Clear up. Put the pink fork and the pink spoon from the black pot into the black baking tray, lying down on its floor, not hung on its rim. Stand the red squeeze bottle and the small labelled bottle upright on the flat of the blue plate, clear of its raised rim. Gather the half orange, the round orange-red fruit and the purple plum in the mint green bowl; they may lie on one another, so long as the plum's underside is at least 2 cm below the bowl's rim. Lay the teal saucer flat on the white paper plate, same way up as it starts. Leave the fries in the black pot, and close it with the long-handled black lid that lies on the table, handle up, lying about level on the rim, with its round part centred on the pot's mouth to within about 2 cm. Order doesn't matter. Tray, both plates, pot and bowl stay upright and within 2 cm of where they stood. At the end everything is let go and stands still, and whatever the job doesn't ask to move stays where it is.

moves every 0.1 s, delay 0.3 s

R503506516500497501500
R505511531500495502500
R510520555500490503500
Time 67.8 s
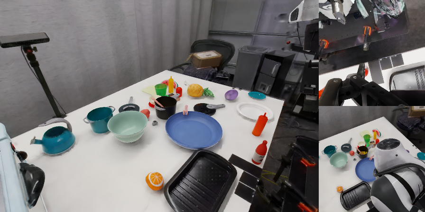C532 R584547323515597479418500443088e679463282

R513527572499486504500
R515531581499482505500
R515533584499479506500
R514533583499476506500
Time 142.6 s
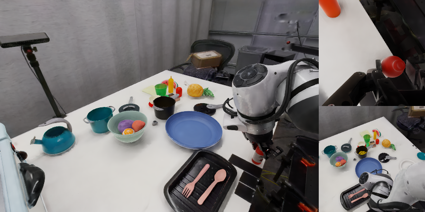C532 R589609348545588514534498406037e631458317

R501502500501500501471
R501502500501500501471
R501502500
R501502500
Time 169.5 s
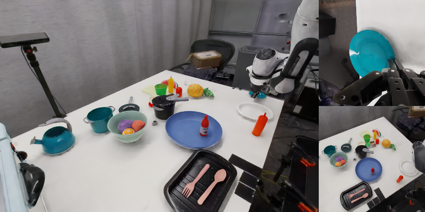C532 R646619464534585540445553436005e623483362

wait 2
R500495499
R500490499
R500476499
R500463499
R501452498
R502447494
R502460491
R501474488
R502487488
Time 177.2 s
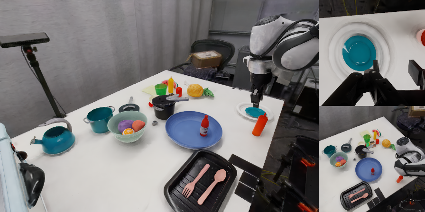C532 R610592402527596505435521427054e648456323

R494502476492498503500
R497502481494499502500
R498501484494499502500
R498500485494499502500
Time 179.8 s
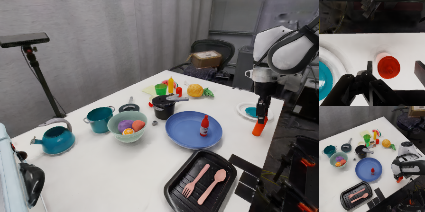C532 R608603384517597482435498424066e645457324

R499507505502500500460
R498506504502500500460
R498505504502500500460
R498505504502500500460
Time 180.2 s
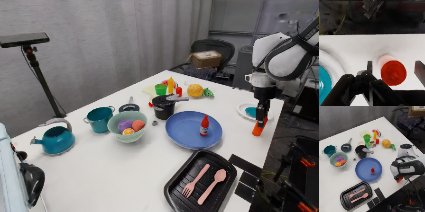C532 R609607384518597483435499424064e641457326

R499505503501500500460
R499505502501500499466
R500505502501500499467
R500505502501500499468
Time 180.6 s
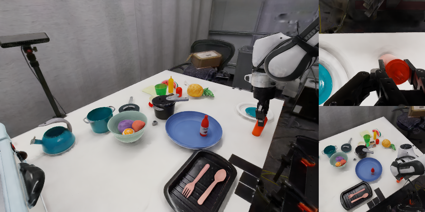C532 R608607385518597483435499424033e641457326

R500505502
R500505502
R500504502
R500504502
R500494502
R500484502
R500471501
R501459501
R500462500
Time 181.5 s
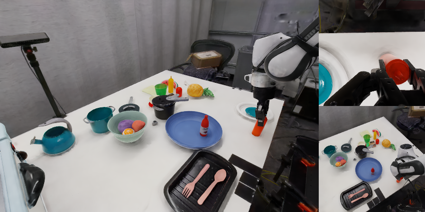C532 R608607385517597484435499424033e641457326

R501470500
R503480500
R505486500
R506490500
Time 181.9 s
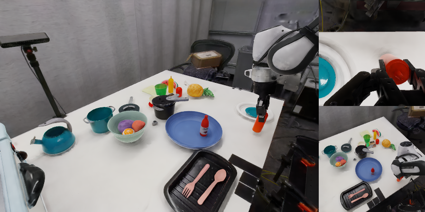C532 R607601385518597484436499424033e646456324

R506490500
R505491500
R502492501
R501495501
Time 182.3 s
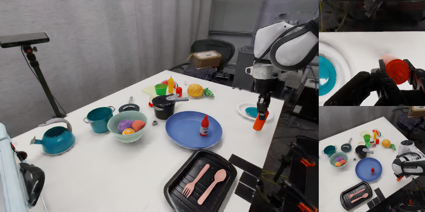C532 R607599385518597484435499424033e649456323

R500498501
hold
hold
hold
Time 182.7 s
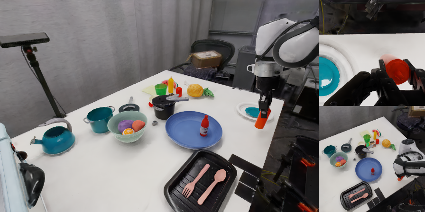C532 R608596385518597484435500424033e652456322

hold
R500502500
R500502500
R500502500
R500502500
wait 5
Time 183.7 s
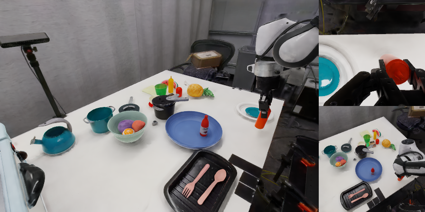C532 R609597385518597484435500424033e652456322

hold
R488485503
R476470505
R452463508
R431460509
R417467510
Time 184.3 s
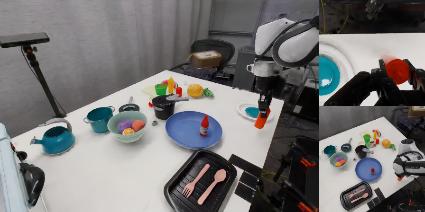C532 R607595386519597485435501424033e651456322

R411476513
R410485516
R410491519498500497490
R409493521498500497490
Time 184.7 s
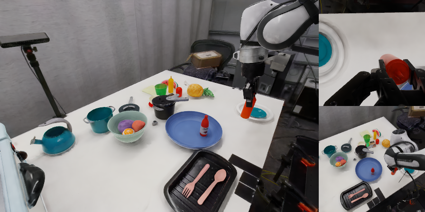C532 R588583388516598486435500424033e646456322

R409493522498500497490
R411503522
R414513522
R434538519
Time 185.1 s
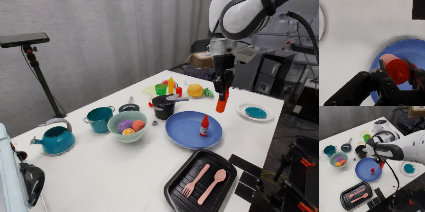C532 R561578391517598485435500424033e627461325

R454559517
R476568514
R488568513
R494551511
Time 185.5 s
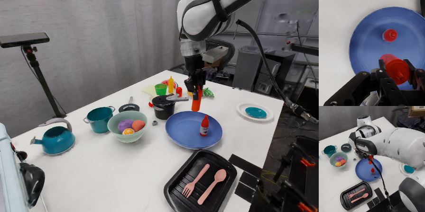C532 R538581395518597486436500423033e608471328

R495535508
R495521507499500503490
R495514506499500504490
R496510505499500504490
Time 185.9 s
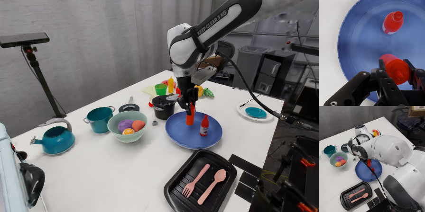C532 R534601397521596485435503424033e598481332

R498510505499499504490
R498508504499499503490
R499506504499499503490
R499505504499499503529
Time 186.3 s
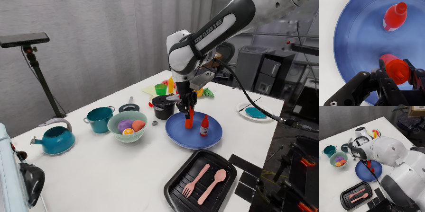C532 R533605397521597485434503425033e596483333

R499504504499499503529
R499504504499499503529
R499504504499499503520
R500504503499500503510
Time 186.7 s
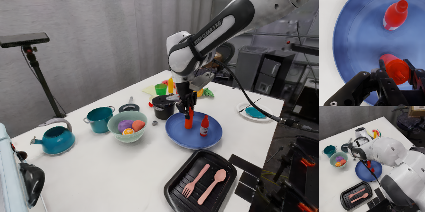C532 R533605397521597485435503424037e596484334

R501503502
R501502500
R501500498
R501500497
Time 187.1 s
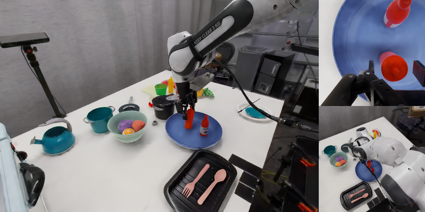C532 R533606398519597485435501424062e596484334

R501499497
R502499498
R502498499
R501498499
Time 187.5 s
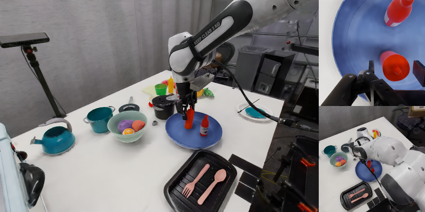C532 R533607399518597484435500424062e596484335

R501498499
R501497499
R501497499
R501498499
R501498499
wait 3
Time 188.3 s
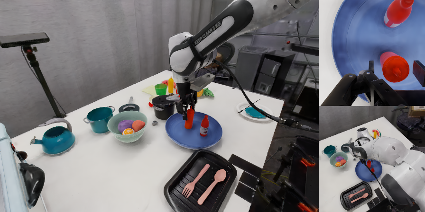C532 R533607398518597484435500424062e596484334

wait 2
R500486500
R500472501
R502449500
R505430499
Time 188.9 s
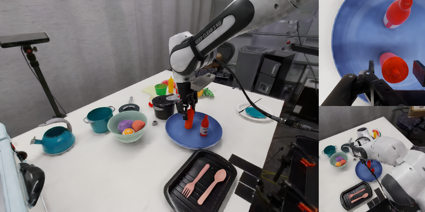C532 R533606398518597484435500424062e597483334

R517426492500500497517
R526428485500500497517
R531445481500501497524
R534460479500501497514
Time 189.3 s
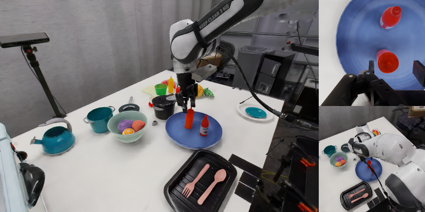C532 R532594397516597484435498424063e601478332

R527478485501501497510
R519490492501501496500
R512497497501501496500
R508500501502501496500
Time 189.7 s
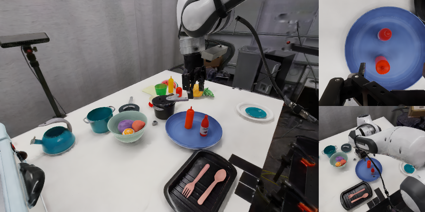C532 R538577393515597483435497424087e611469329

R506500503502501496500
R505498504502501497500
R503498504
R502498503
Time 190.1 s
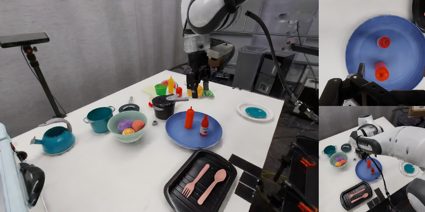C532 R541576390516597483435497424088e614467327

R501498502
R500498501
R499498501
R498498501
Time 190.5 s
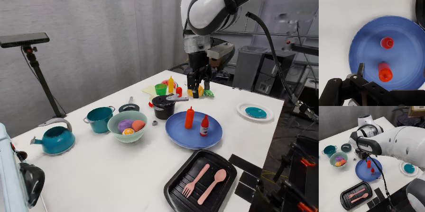C532 R542576391518597484435500424088e614467327

R498498501
hold
hold
hold
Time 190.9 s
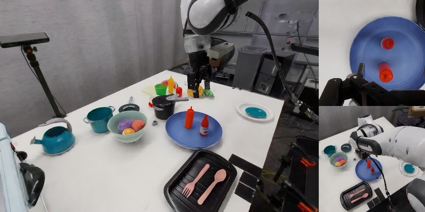C532 R542575391518597484435500424088e614467327

hold
hold
hold
hold
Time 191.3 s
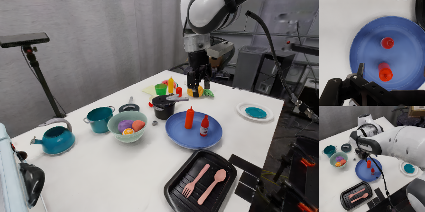C532 R542575391518597484435500424088e614467327

hold
hold
hold
hold
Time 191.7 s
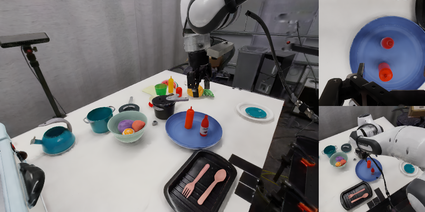C532 R542575391518597484435500424088e614467327

hold
hold
hold
hold
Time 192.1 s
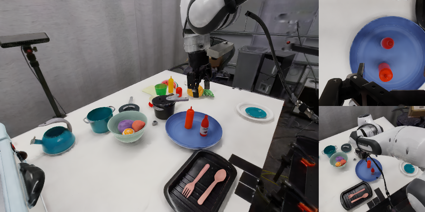C532 R542575391518597484435500424088e614467327

done
